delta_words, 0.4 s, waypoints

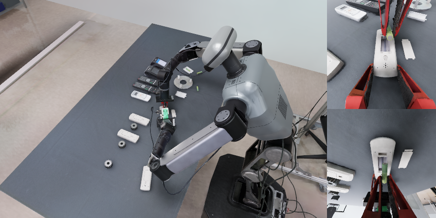R 11 1103 931, 2 96 -27, 99 1 11, 9. L 12 1155 879, -7 65 76, 100 0 10, 48. Camera 1167, 0 76 64, 100 0 0

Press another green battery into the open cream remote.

R right 1 down 13 near 4 cw 1 close 9 L right 0 close 43
